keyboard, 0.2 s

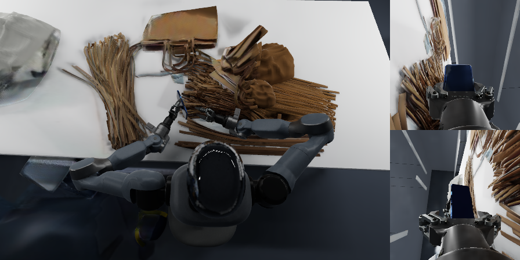R -14 1031 469, -93 5 37, 7 100 3, 103. L -102 1051 536, 47 8 88, 13 -99 1, 82. Camera 1215, -2 95 33, 100 2 0

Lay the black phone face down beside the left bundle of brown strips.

R> a9 f1 j2 L> d3 r3 s5 q1 l3 x41
